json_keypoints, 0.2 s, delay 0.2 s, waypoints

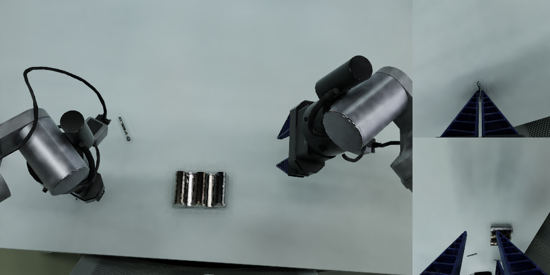R 388 -106 103, 0 24 -97, -100 0 0, 50. L 312 265 12, 0 0 -100, -41 -91 0, 7. Camera 141 14 1122, 25 2 -97, 6 -100 0
{"right": {"points": [388.1, -135.3, 219.9, 423.1, -106.5, 103.4, 353.3, -106.2, 103.5]}, "left": {"points": [312.2, 265.4, 132.2, 306.6, 253.0, 12.2, 317.5, 277.3, 12.1]}}

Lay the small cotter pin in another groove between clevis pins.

{"right": {"points": [389.1, -136.3, 219.6, 423.4, -106.5, 103.2, 353.5, -106.5, 103.6]}, "left": {"points": [313.5, 243.1, 176.5, 308.5, 233.4, 56.6, 316.9, 251.5, 56.5]}}
